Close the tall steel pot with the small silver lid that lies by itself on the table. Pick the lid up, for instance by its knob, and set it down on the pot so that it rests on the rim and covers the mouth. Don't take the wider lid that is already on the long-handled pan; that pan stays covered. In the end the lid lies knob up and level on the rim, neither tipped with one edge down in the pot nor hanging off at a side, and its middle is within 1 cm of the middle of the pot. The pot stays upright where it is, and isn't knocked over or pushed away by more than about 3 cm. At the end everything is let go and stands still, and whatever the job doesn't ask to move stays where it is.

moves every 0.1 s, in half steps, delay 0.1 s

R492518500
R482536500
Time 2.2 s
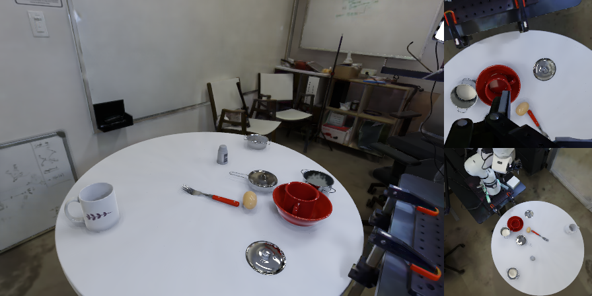C527 R573490343497599484421488440088e669435280

R461580500502498500500
R441618499504496501500
R430648494504494501494
R424662491504494499494
R424668491504494499487
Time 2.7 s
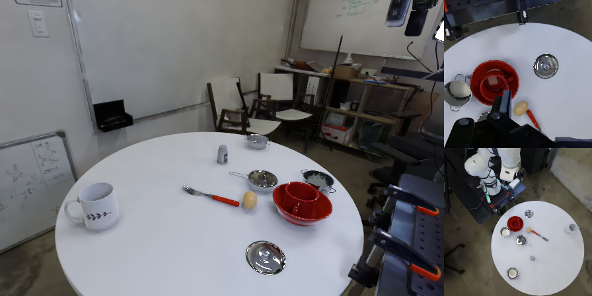C527 R565506343498599487423490438084e664431283

R424668493504494501492
R426668494506496501486
R428668494506496501492
R430670492506496499486
R431670490504494499492
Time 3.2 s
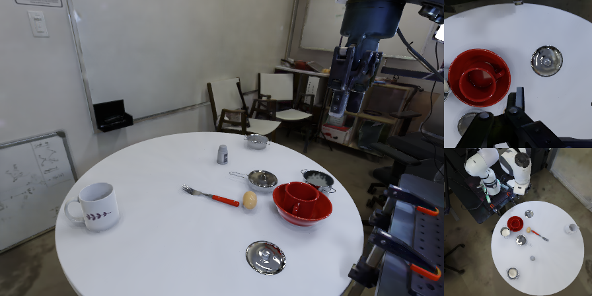C527 R552537344498600493426494433064e648423294

R433674491504494499486
R434676493504496499492
R440680496505496497486
R441682501505496497492
R440682502502496498488
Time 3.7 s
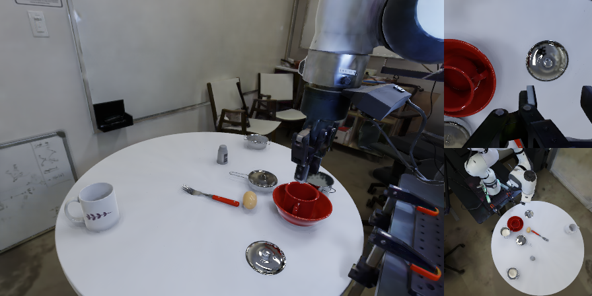C527 R542568342499600499429498429043e619421313

R440684502500498500494
R448670504
R455654503
R463618503
R469586504
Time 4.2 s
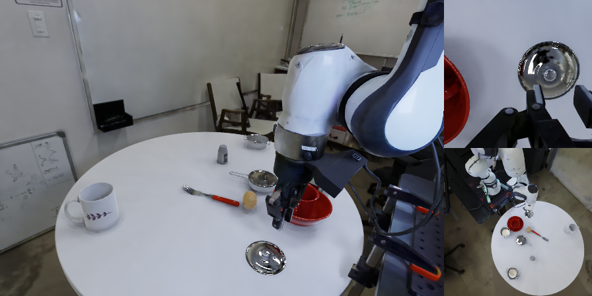C527 R535600342500600498431499428034e589435333

R476548506
R482522507
R486504507
R490496508
R493494507
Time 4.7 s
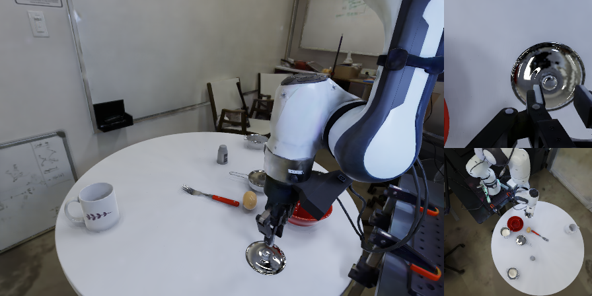C527 R533606342501600498431499428034e580442335

R495496505
R495496503
R498496502
hold
hold
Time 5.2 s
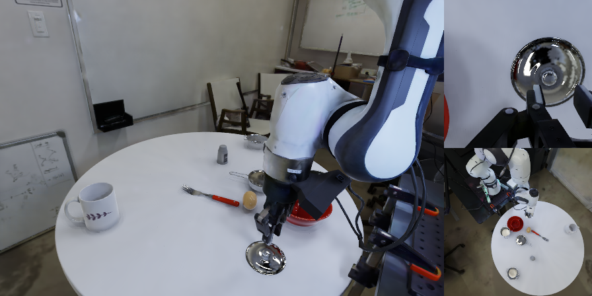C527 R532606342500600499430499428034e580442334

hold
hold
R498520502
R495544503
R493560503
R492572500
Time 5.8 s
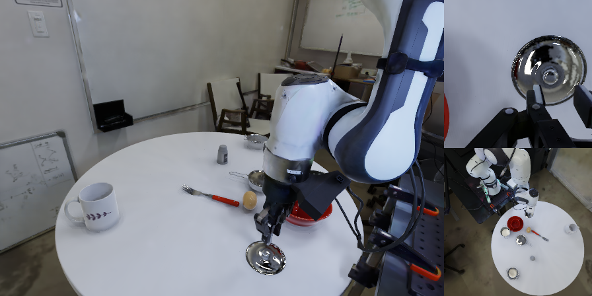C527 R532607343499600500430499428034e578443334

R492570498
R494562499
R494548499
R496536501
R496526501
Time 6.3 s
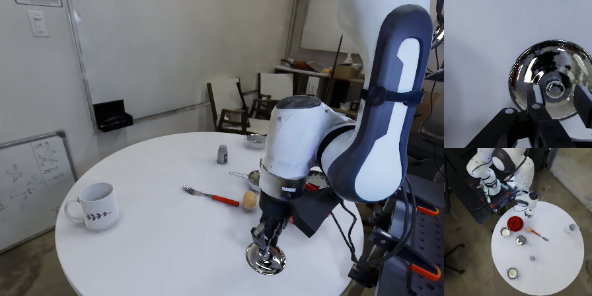C527 R532616343500600499431499428034e572450335

R498520502
R498516500
R500514498
R500512498
R500512498
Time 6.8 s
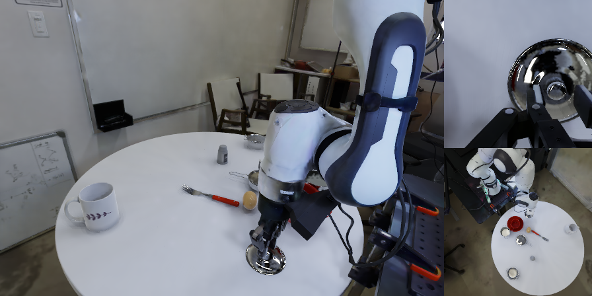C527 R531618343500600500431499428034e570452335

R500512498
R500512498
R500510500500500498466
R500506500500500498466
R498502500500500500469
R500500498500500500479
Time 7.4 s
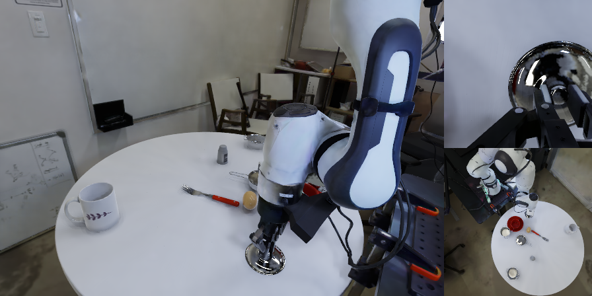C527 R531619343500600500431500428019e569453335

R500500498500500500483
R500500498500500500483
R500500498500500500483
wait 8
R504488501
R506476499
R512446502
R518418503
R535378519
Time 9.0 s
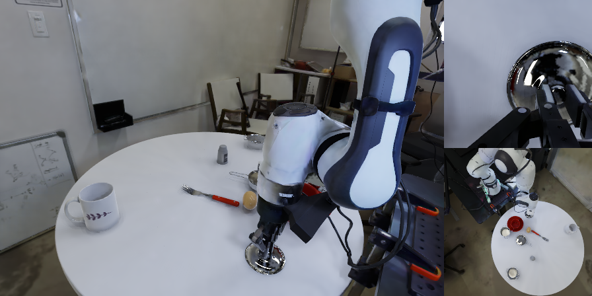C527 R531618343499600500431499428017e571451335

R552350535
R575344566
R592348590
R610374612501494496490
R619400621501494494490
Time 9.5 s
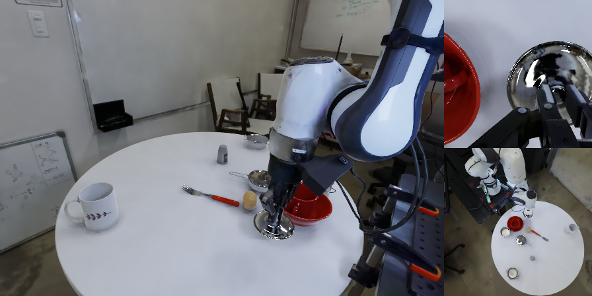C527 R538596355498600499429498430017e590436338

R624430626501494494490
R622450626501494496490
R618468623501492496490
R619480621499492496490
R617492621499492496490
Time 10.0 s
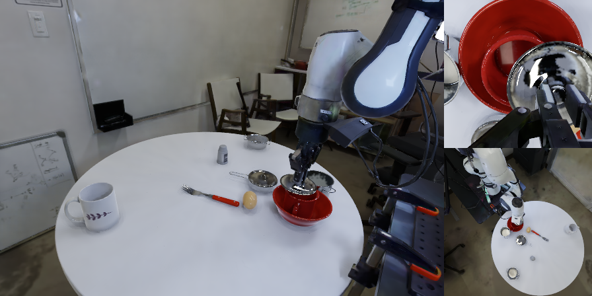C527 R556589378498600500428499430017e606430342

R614500624499492496490
R600506615499492496490
R585512605497492495490
R562514579496492497490
R543514560496492497490
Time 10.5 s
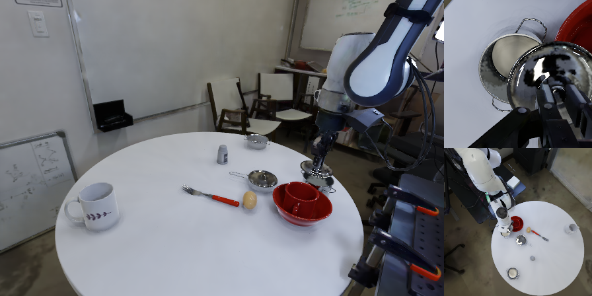C527 R575590399499600502428500430017e613431349

R526508536496494497490
R515502519496494497490
R508498510496494497490
R509494508496494497490
R509492508496494497490
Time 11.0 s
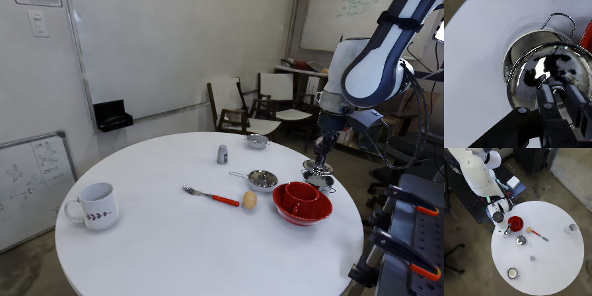C527 R579592404499600501428500430017e614433353

R509492508496494497490
R509492506498494498490
R505494503
R502494498
R500494498
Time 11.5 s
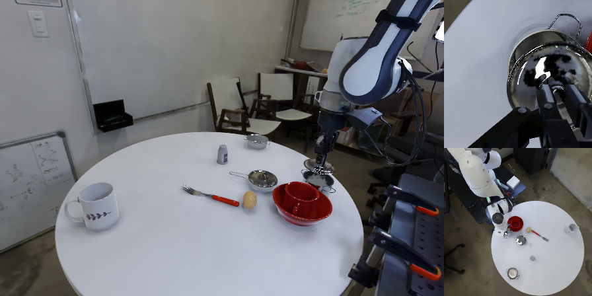C527 R580592405500600500430500428017e615433353

R500494498
R502494498
R502496498
R502496498
hold
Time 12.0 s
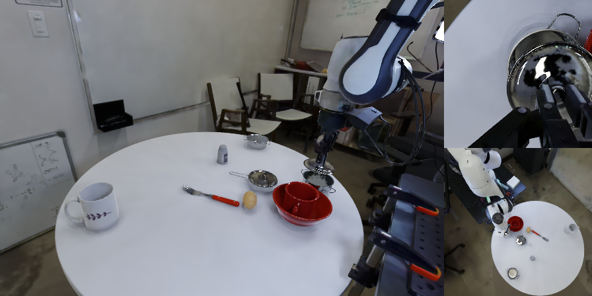C527 R579592405500600500431500428017e615433353

hold
R503500496
R503500496
R503500496
hold
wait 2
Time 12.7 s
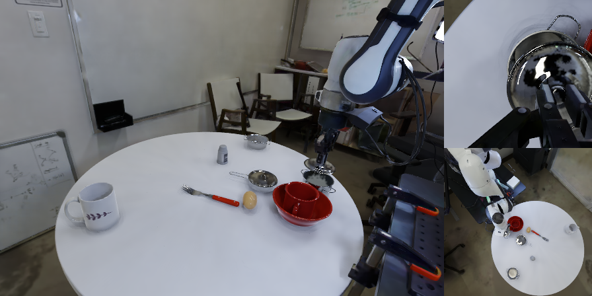C527 R580591405500600500431500428017e615433353

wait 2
R502520500
R506540499
R506552501
R502562502
R493558505
R488552508
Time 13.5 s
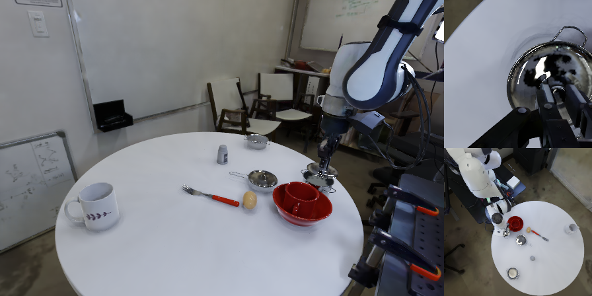C527 R582595404501600499432500427017e614434355

R486542511
R485534515
R485528515
R485526515
R485522515
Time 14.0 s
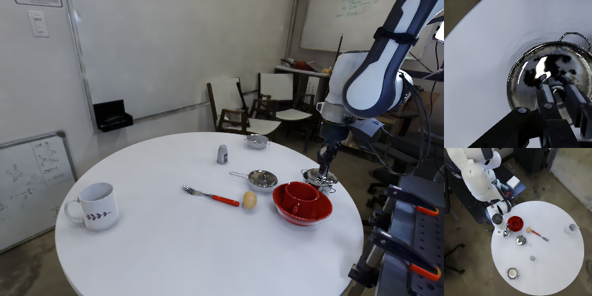C527 R583600403501600498432500427018e612437358

R485520515
R485520515
R487520514
R487518512
R493514507
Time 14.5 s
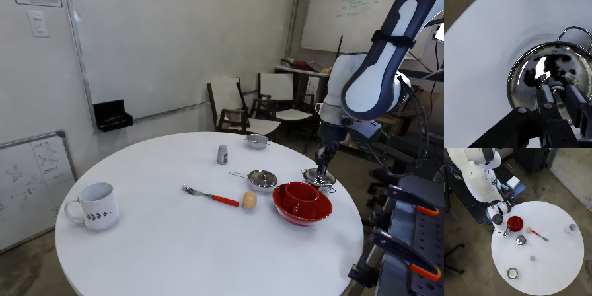C527 R582601404501600500431500427018e612438359

R495508505
hold
hold
hold
hold
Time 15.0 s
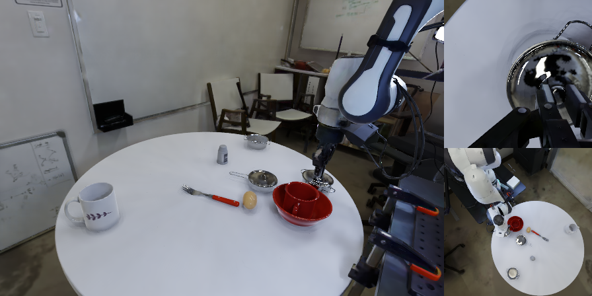C527 R580602405500600500431500428018e610440361

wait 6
R502498498500500500517
R502498498500500500517
R502498498500500500517
R502498498500500500509
R500498498
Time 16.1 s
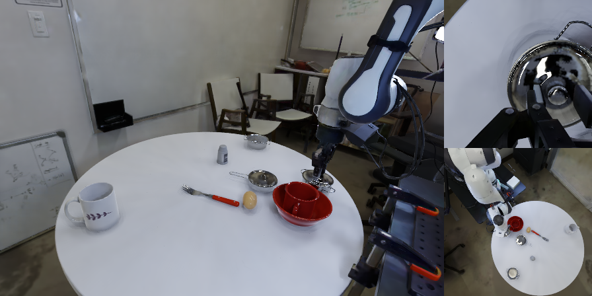C527 R581602405500600500431500428034e610440361

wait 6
R500486498500500500506
R500474498500500500506
R500446498500500500516
R500420498498500500512
R503406495498500500521
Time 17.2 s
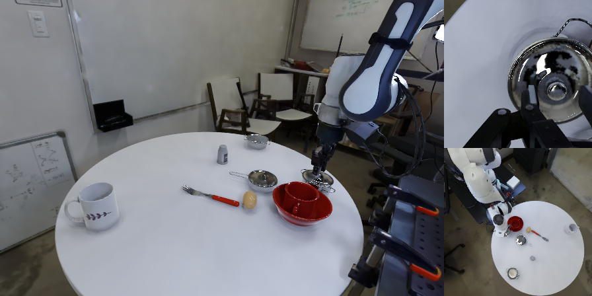C527 R580599406500600501431501428052e612437358

R507398493498500500512
R510418490496500499517
R511438486496498499508
R511464486496498499506
R509480487
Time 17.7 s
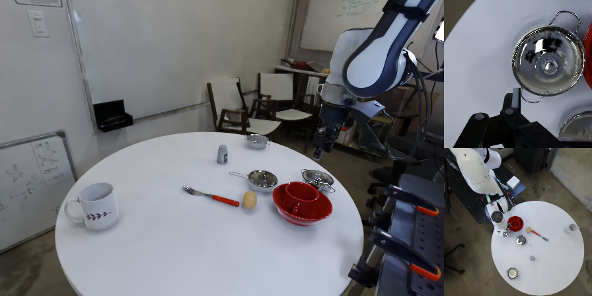C527 R580587406500600502430501428070e617430349

R506490489494498499500
R506492491494498499500
R504492493
R503492495
R503492496
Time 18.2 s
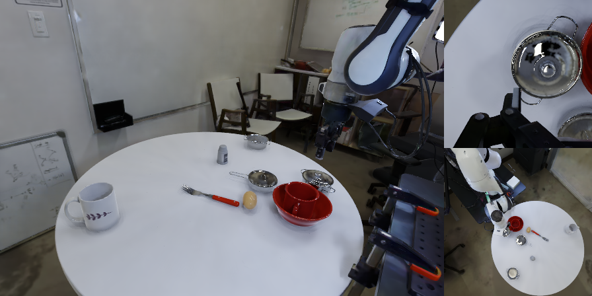C527 R581586405500600501430501428070e617429348

R502492500
R500494500
hold
hold
hold
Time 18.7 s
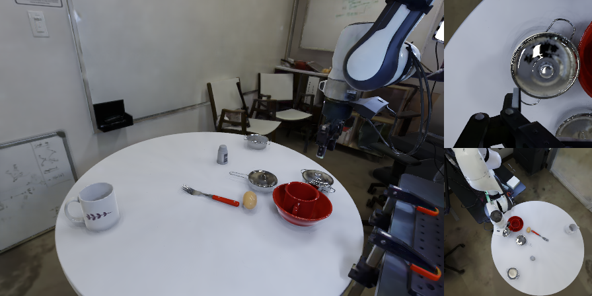C527 R581584405500600500431500428070e618429346

hold
hold
hold
hold
hold
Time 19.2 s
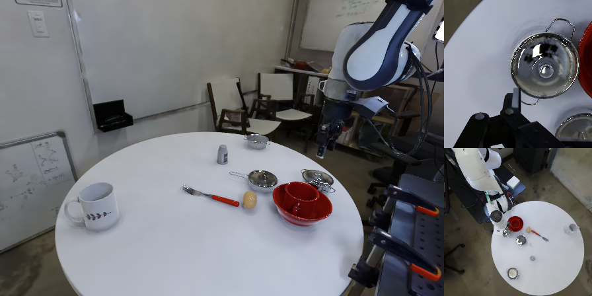C527 R581584405500600500431500428070e618428346

hold
hold
hold
hold
hold
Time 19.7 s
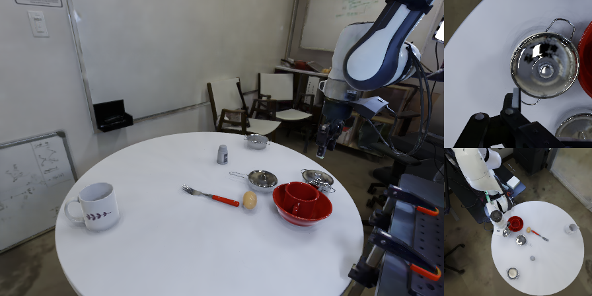C527 R581584405500600500431500428070e618428346

hold
hold
hold
hold
hold
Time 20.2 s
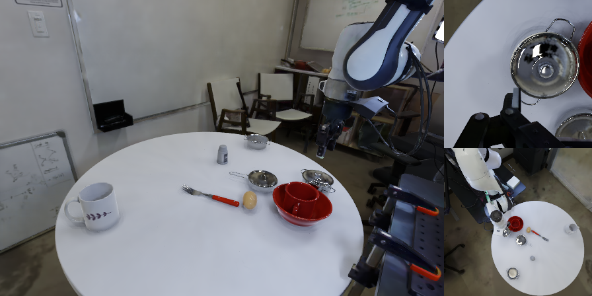C527 R581584405500600500431500428070e618428346

done
